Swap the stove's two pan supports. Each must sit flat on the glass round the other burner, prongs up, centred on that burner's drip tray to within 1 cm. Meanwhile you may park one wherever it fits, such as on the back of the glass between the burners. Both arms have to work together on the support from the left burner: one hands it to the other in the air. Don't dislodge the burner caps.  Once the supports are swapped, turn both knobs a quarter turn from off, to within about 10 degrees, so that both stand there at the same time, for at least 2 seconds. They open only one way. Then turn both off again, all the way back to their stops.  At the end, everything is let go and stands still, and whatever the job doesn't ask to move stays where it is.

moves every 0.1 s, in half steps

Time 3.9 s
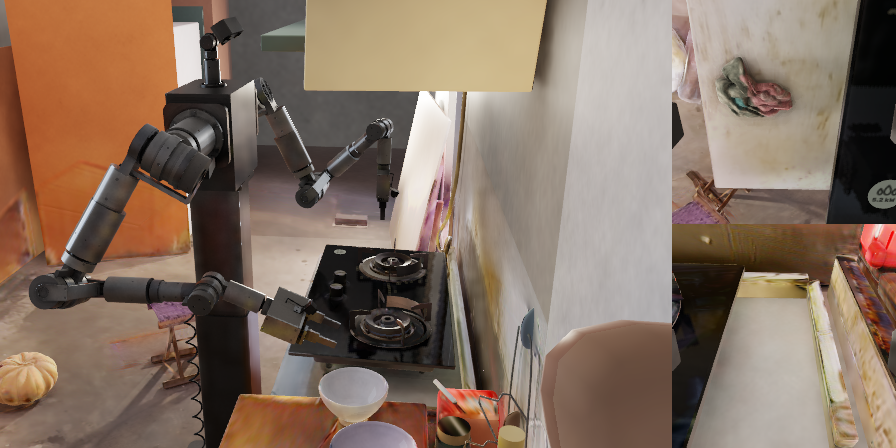C521 R502693589592537490490498401080e352668596 L540693797500600500493500400080e482669809

R510500503507506509500 L503500492500492500500
R521506512516510517500 L511502489500480498500
R531494513519512514500 L511502485500478498500
R531494513520514516500 L510502483500478500500
R533492513520514516500e595546575 L512502483500480500500
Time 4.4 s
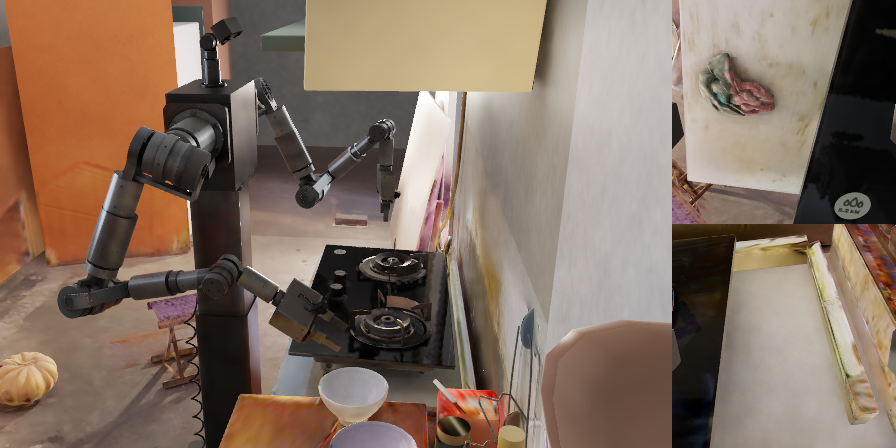C521 R506696591583554488480508402080e366677608 L541693793500600500508500400080e483669804

R534494515520512516500 L512500483500480498500
R536492515520514516500 L511500485500478498500
R536490515519514514500 L511502485500478500500e505496491
R536490517519512514500 L513502485502478500500e505496493
R534494517520512516500 L513502489502480498500
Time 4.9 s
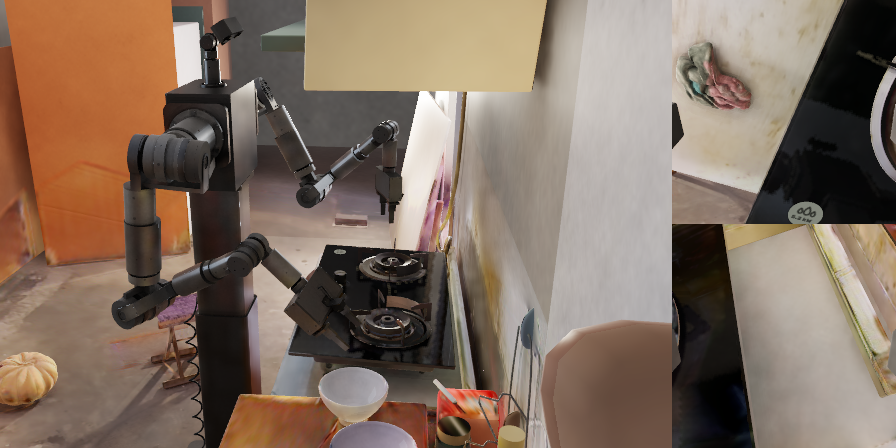C521 R512696593570570488466519408080e393684620 L543693789499600500528501404080e485668799

R538490515517512514500 L511502485500480498500
R538490517518512516500 L510502483500478500500
R536490517520512516500 L512500483500478498500
R536490517519512514500e597496483 L513500485500480498500e506496495
R536494515518512516500e592494475 L511502485500480500500e506496501
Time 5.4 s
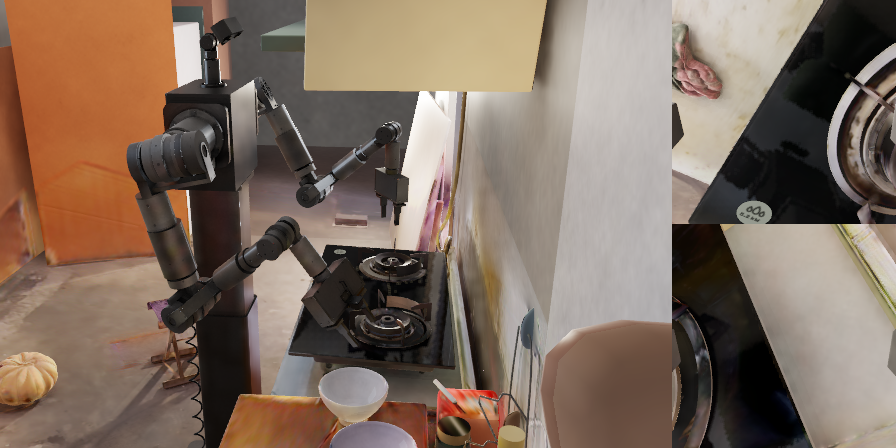C521 R519696596556583494450528418080e420684623 L545693783499600499545500411080e486667794

R533494511516510517500 L511502489502478500500
R534492515518510516500 L511502487502478498500
R534494515518512518500 L512502483500480498500
R534492515518512516500e579476485 L512502483500480498500e506494497
R534492515518512516500e572476479 L511500485500478498500e508494503
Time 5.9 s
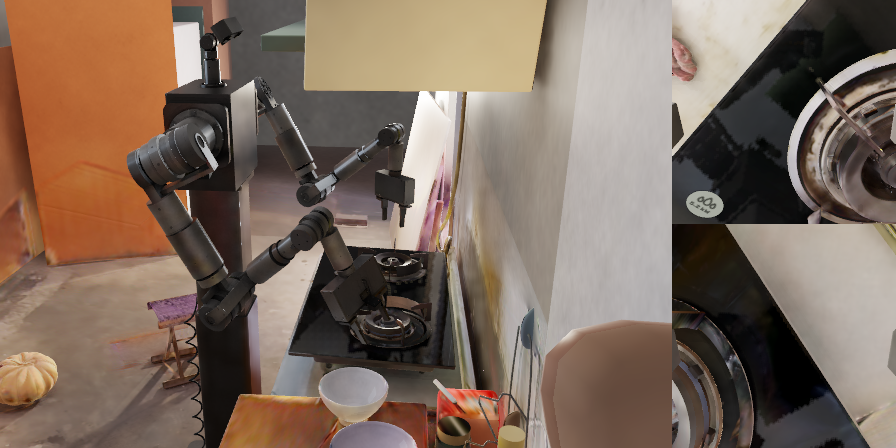C521 R526696599540592503436530429080e442679621 L548693777499600499562500421080e487665790

R531496511516512519500 L511502489502478500500
R531494513516510519500 L513502487502480500500
R529494513518510518500 L513502485500480498500
R532494515518512518500 L511502485500478498500e506494503
R532494515518512518500 L511502485500478500500e509494507
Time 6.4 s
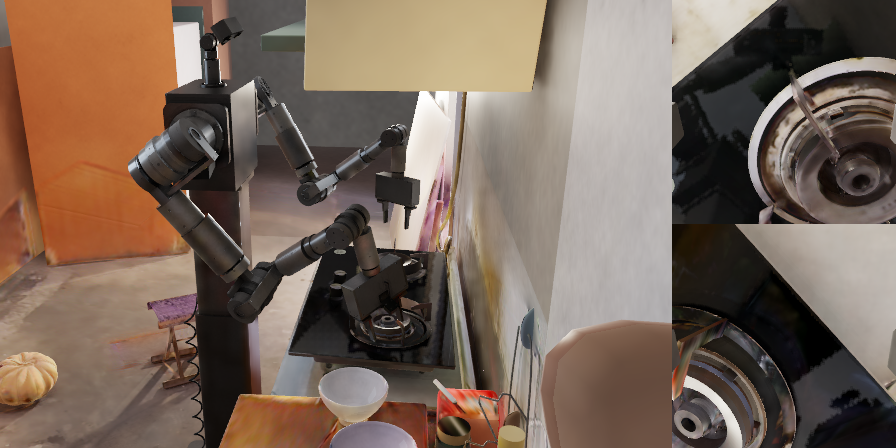C521 R533696601523596514423527442080e459671618 L550693772499600499576500434080e489664787

R530494515518512516500 L513500489502480500500
R529494513518512518500 L513500487502480498500
R528494515518510518500e548462479 L512500483500480498500
R530492515516510519500e546462478 L511502485500478500500e509494507
R527494510514512519500 L511500487500478498500e511494515
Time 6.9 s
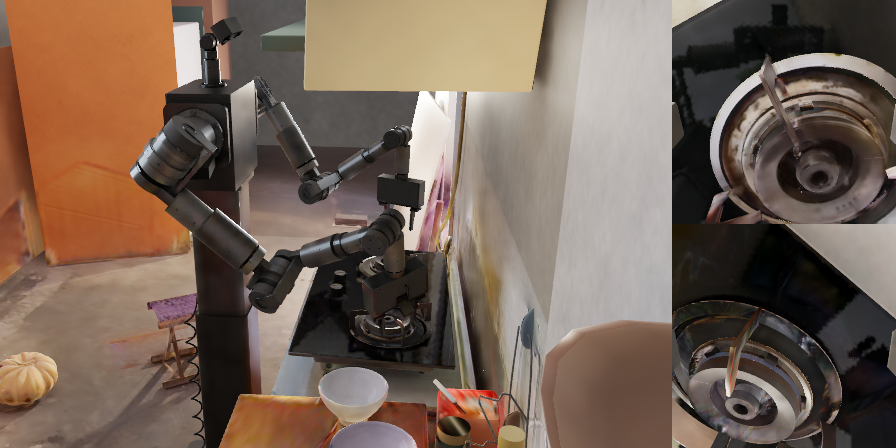C521 R539696605508596528413521455080e471662615 L552693767499600499587501450080e490661785

R517492508509506509500 L510500499502488498500
R515494509509504509500 L508500497502490500500
R517496510511508515500 L509500493502484498500
R517492508511508513500 L509500493500486498500e509496515
R517492506511506509500 L507498493500488500500e512494523
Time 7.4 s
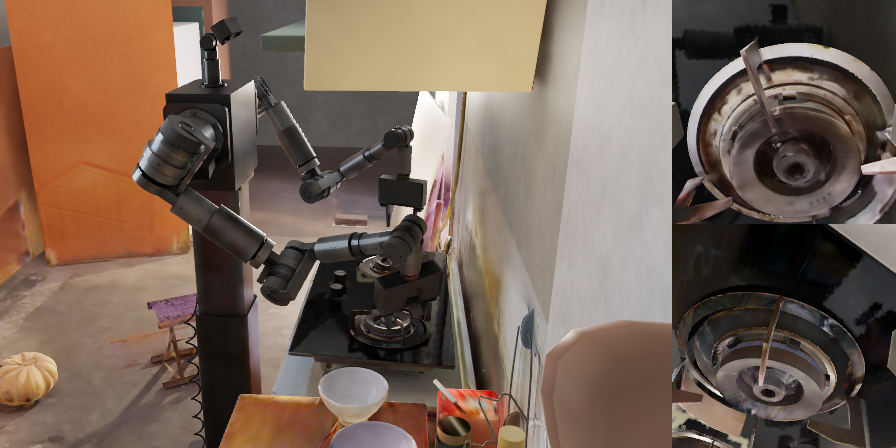C521 R543695607500593537409515463080e478655612 L553692764499600499592501460080e492660785

R515492509509506509500 L510496503502488498500
R513492509509506511500 L510496499500488498500
R513492507507506509500 L508498497500488500500
R515486507511508513500 L508492497502484498500e511492513
R517480510516510519500 L508488495502480498500e513490515
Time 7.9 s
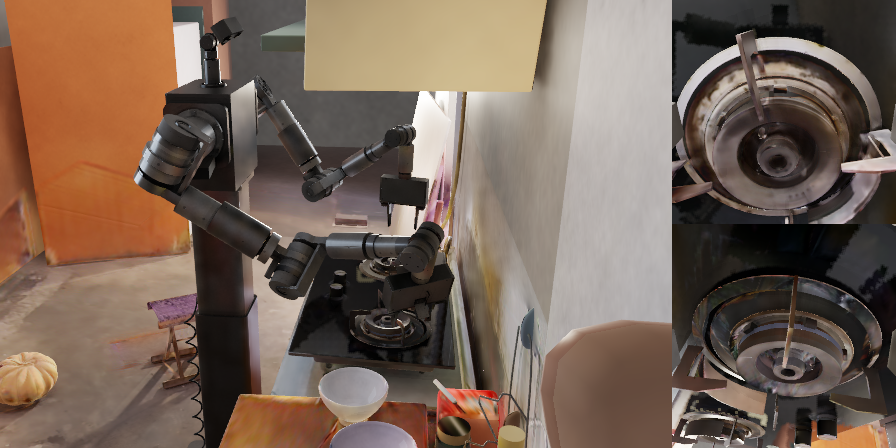C521 R546693609493588547405508471080e484648608 L554691762498600500596501471080e494658786

R513472507516512519500 L508484503502480498500
R509468505518512518500 L508482501500478498500
R504480502511506511500 L506490501500486498500
R502492500 L504498502e505498512
L504502504e505498516
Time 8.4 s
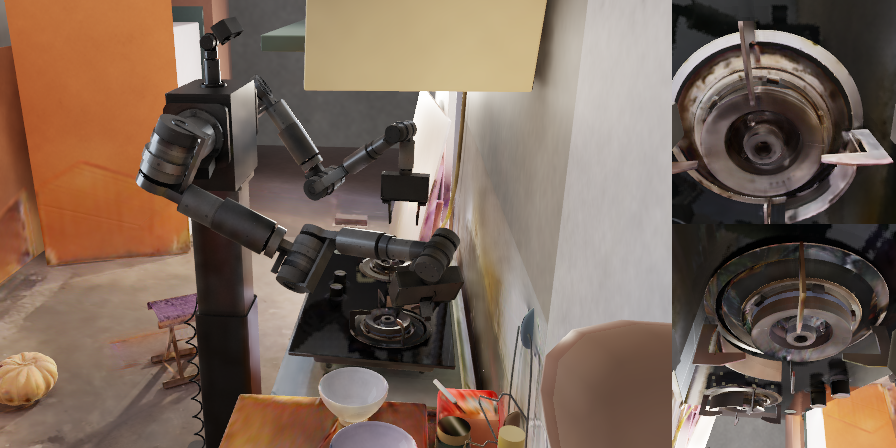C521 R548689609488582556403501478080e488641602 L555688761499600499598501481080e496656786

L505502508
L505502508
L505502506
L502502504
hold
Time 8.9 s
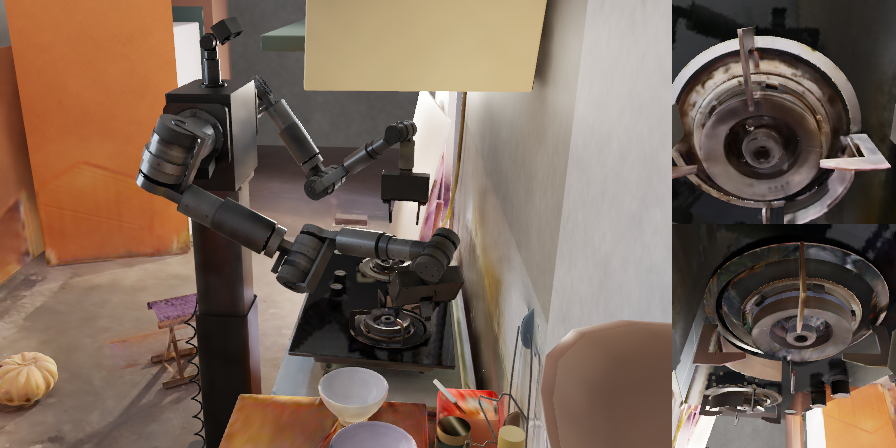C521 R548689609488582556403501478080e488641602 L555688762499600500598501482080e496656787

hold
hold
hold
R497508506500500500460 L496510500500500500460
R493516515500500500460 L490520503500498500460
R490522519500498500464 L486524503500498502464
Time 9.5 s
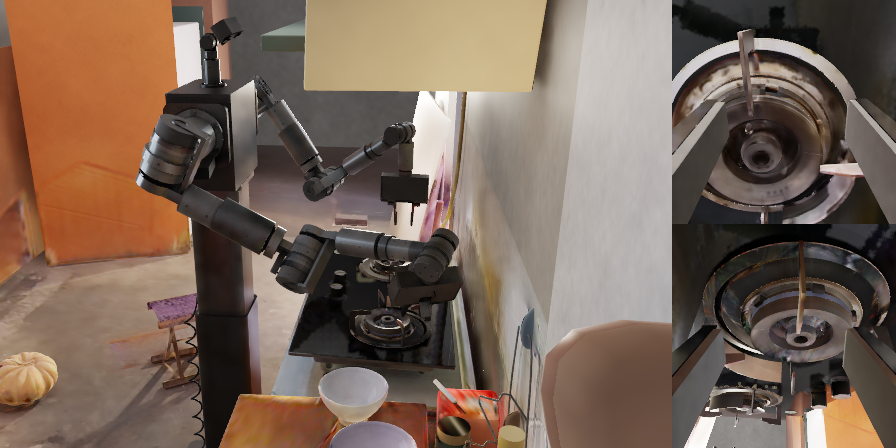C521 R548690610488582555402501478039e488642603 L554690762500600500599500483038e495658788

R488522519500498500479 L486524503500498502480e492514527
R488520517500500500492 L488524505500496500493e493512533
R490522517 L489524511
R490524517 L488524505500498500500
R488522517 L488524503
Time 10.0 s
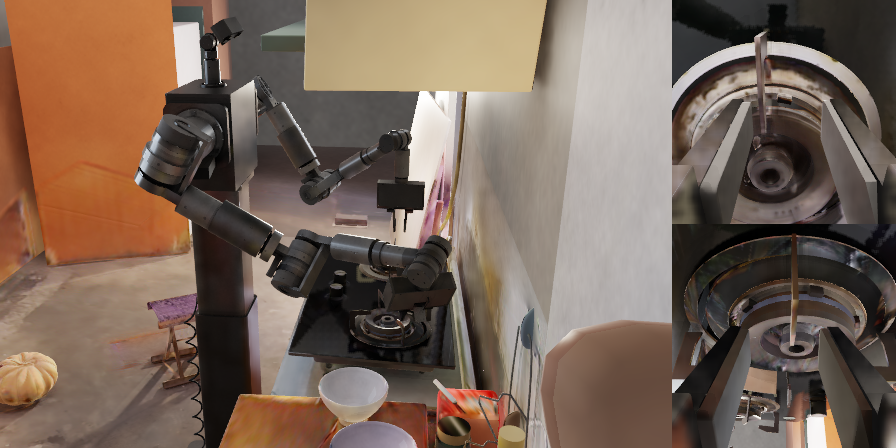C521 R545695614488582555402501478026e485646607 L552696763500600500599500486026e492662792

R488522519 L486524505500496500500
R490520517 L486522505e490512523
R492522517 L492526501e494508525
R496524516 L499528506
R496524516 L498528502
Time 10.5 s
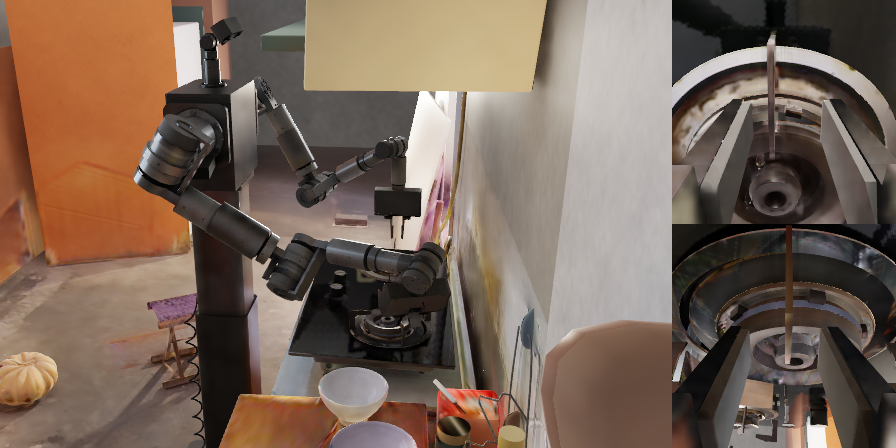C521 R543701618488583555402501478026e482650610 L550702763500600499599500488026e489665796

R494524517 L498530500
R494524517 L498530500
R497516512 L498518502
R497510508e495508494 L498512502
R497508506e495508492 L500512500
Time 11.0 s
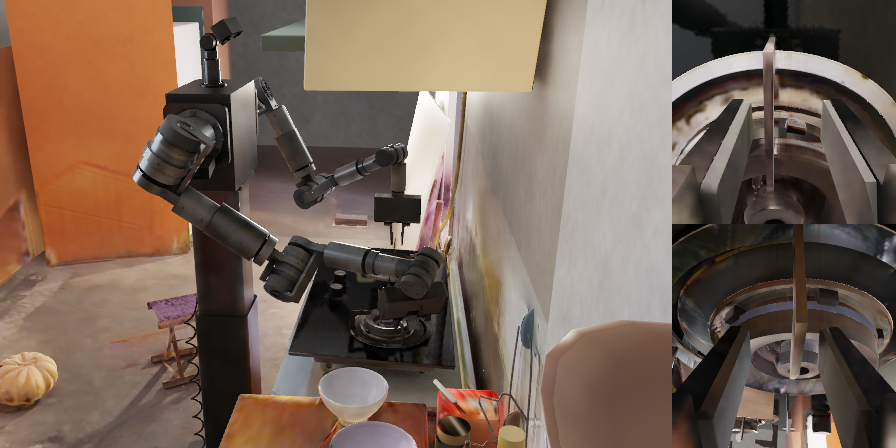C521 R543705623488582556403501478026e480652612 L550707763500600499599500488026e487666797

R498508500498498502475 L500508500500500502475e503498512
R500502498500500502475 L500502500500500500475e505496510
L500500504502500500495
hold
hold
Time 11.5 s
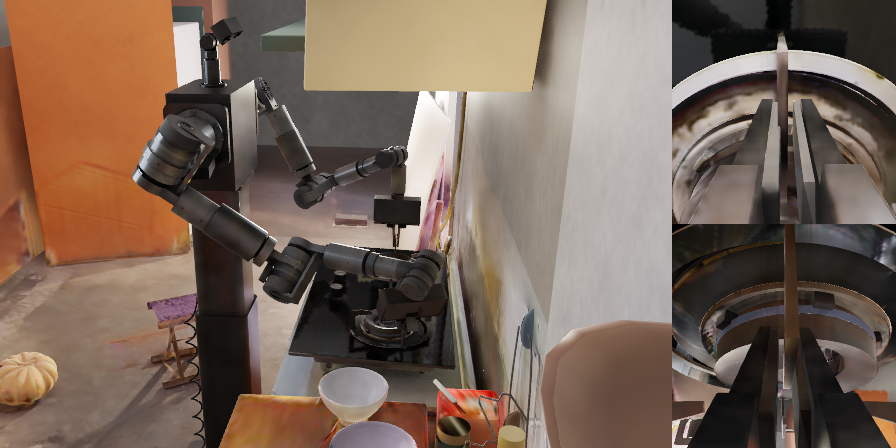C521 R542706623487582556403500478004e480652612 L549708764499600500599501487004e488666798

hold
R500486500 L500486500
R500472500 L500472500
R500456500 L503436508
R502440500 L505406516
R504434500 L512402537
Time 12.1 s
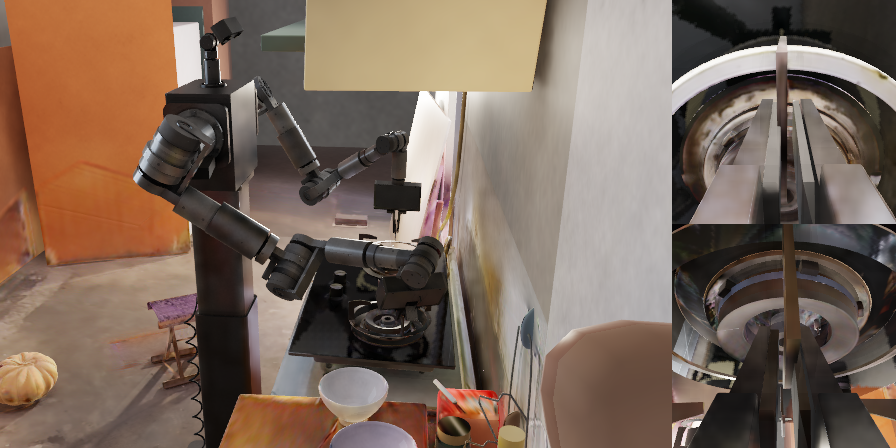C521 R541696622486582556403499478004e482650612 L549694767498600501599502488004e492661798

R504432502 L511408557
R504432502 L512412565
R502432500 L515414569
R502434500 L513414571e537452551
R504434500 L513412571e537446557
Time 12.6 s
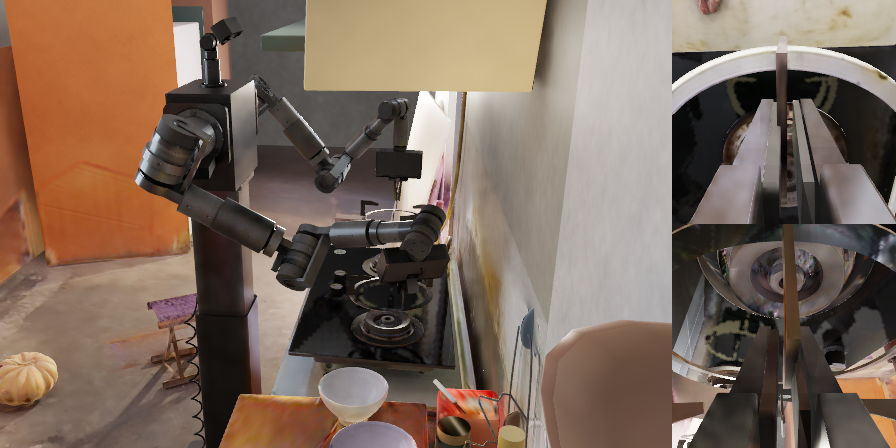C521 R541679622486582556403499478004e486645613 L551672784498600500599502487004e501652806

R504462500 L510448545
R504490500e501500492 L507484513
Re497506492
hold
hold
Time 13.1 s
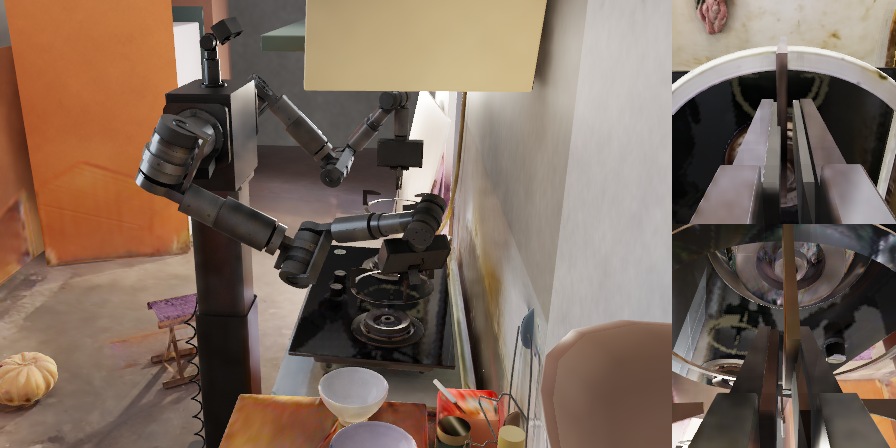C521 R542675623487583555403500477004e487643613 L552667789499600501599501488004e504648810

hold
R502500504498500500498e498502502
R507504511496502498497e497504506
R514510523492506499498e493508513
R520518538488510499497e492512519
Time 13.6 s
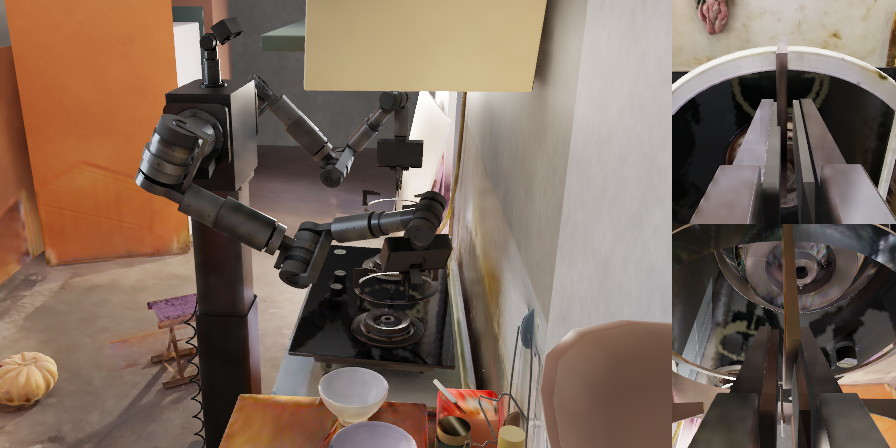C521 R544676625490585552402499482004e486644614 L552667789499600501599501488004e503648810

R525520550488512499498e488514525
R526522562488514497497e487516529
R527522576487516495497e483520534
R527524592487516495498e481520536
R524524604489518495498e479520536
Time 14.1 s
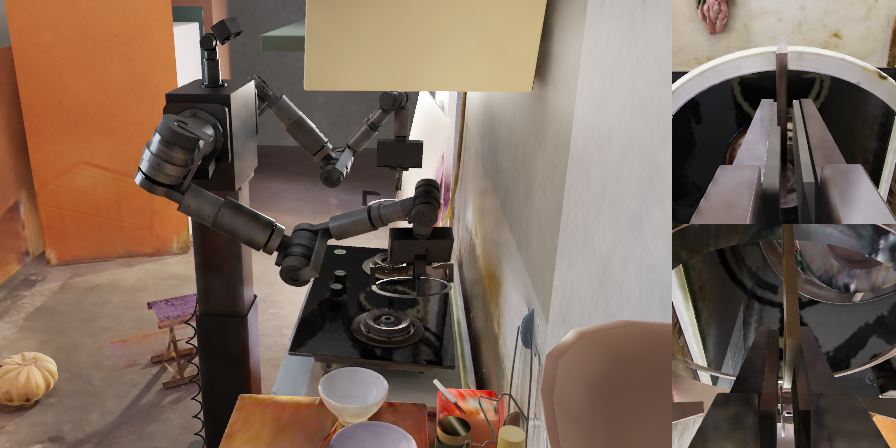C521 R553682645501590543400502499004e482648622 L552667789499600501599501488004e503648810

R517522615493518495498e477522536
R510518624497516494498e475522538
R500518633501516494498e474522539
R491516639504516496498e471522537
R481514640506516497498e473520535
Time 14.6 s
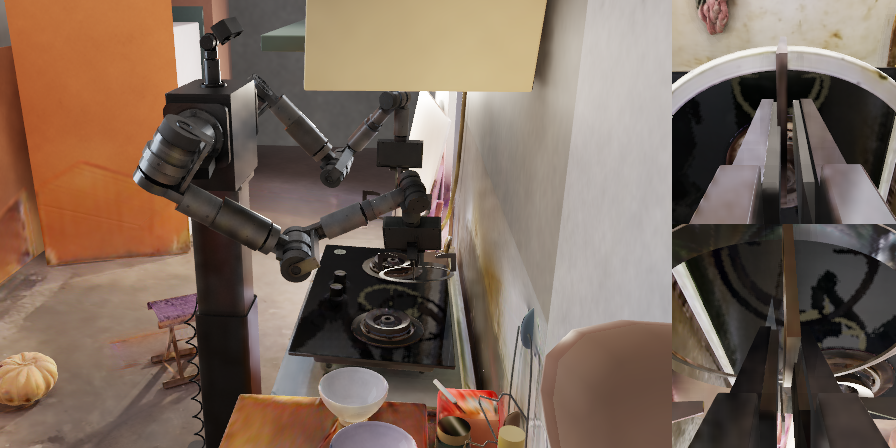C521 R555687680513590542402506518004e476654632 L552667789499600501599501488004e503648810

R473510639510514497498e473520531
R464510632512512499498e473518529
R457508623512510501498e474516527
R454506611510508503498e478512524
R457506594510508503498e482510520
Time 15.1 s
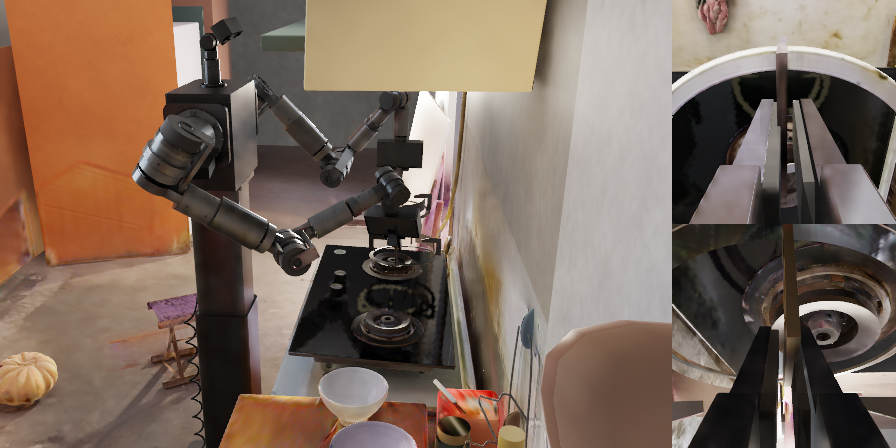C521 R546688713519585549405503531004e470658639 L552667789499600501599501488004e503648810

R463504576510506503498e485508515
R471504553506502503498e491504511
R481502532e495502507
R493500513e498500502
hold
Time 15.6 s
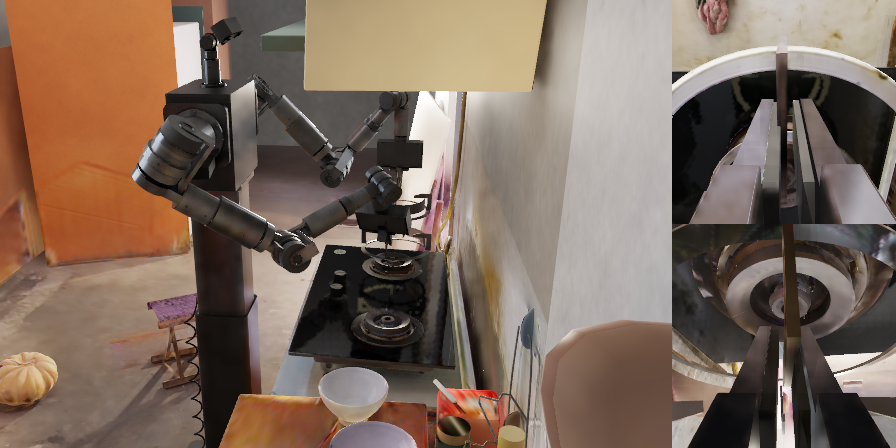C521 R540689722518583552405500532004e467659641 L552667789499600501599501488004e503648810

hold
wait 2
R496530504e488512499
R491586509e468530497
R485598509e464532497
R486554501e480518498
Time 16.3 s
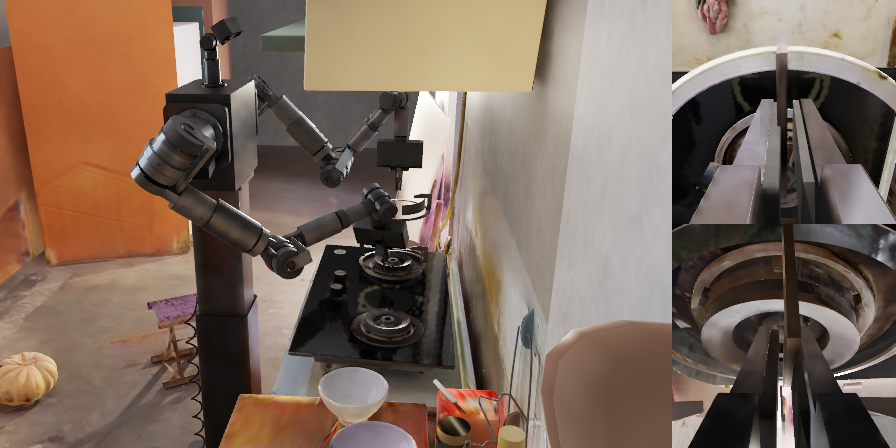C521 R539702725518583553405500532004e463663641 L552667789499600501599501488004e503648810

R492516501
hold
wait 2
R500504498
R500508496
R500508496
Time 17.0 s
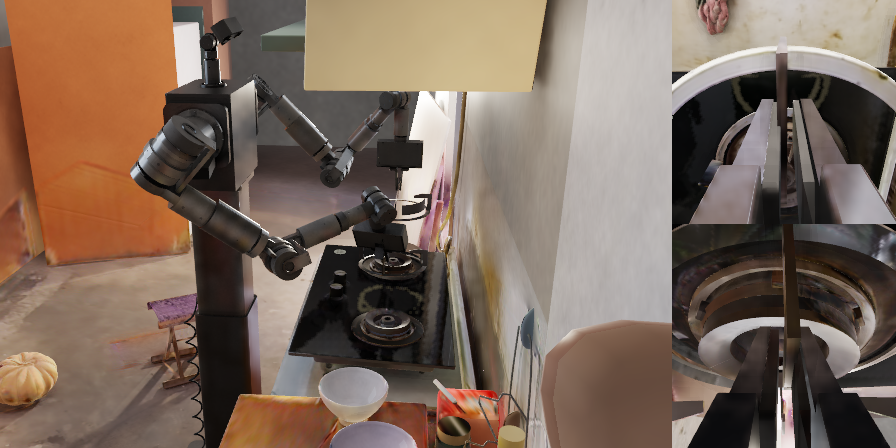C521 R539704724518583553405500532004e462663640 L552667789499600501599501488004e503648810

R500504500e514502477
R500502500e517500472
R503506494
R502504498500502500521
R500500500500502500522
